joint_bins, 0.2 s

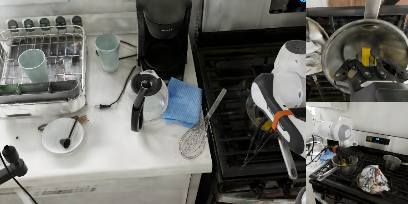R joints -93 62 83 -106 -66 103 1, 537 -298 67, -3 -1 -100, -14 99 0, 50. Camera -202 42 1183, 58 4 -82, 7 -100 0

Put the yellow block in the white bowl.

128 128 128 128 127 128 128 144
